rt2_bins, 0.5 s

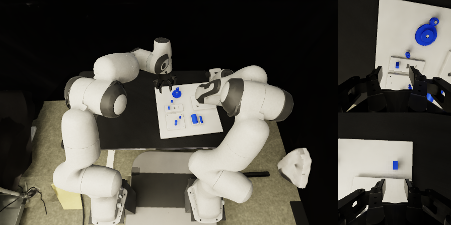R 582 -329 91, 40 6 -91, 14 -99 0, 34. L 555 -54 147, -17 -4 -99, 24 -97 0, 48. Camera -182 -46 1140, 50 -2 -86, -3 -100 1

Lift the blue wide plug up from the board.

0 132 128 124 134 84 127 173 128 128 128 128 128 128 111
